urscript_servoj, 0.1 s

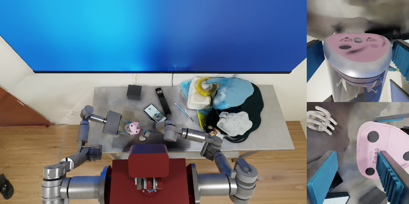R joints 143 -93 13 83 47 -62 94, 357 48 107, 17 56 -81, 21 78 58, 44. L joints -112 -97 86 -65 -51 96 -81, 379 137 61, -13 -85 -52, 99 -16 2, 72. Camera -36 -6 1311, 44 -2 -90, -2 -100 1
servoj([2.4914, -1.6228, 0.2346, 1.4402, 0.8219, -1.0886, 1.6440]) # right
rq_move(102) # right
servoj([-1.9556, -1.6867, 1.5054, -1.1393, -0.8871, 1.6834, -1.4170]) # left
rq_move(7) # left

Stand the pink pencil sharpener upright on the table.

rq_move(101) # right
servoj([-1.9634, -1.6806, 1.5044, -1.1246, -0.8935, 1.6826, -1.4142]) # left
rq_move(148) # left
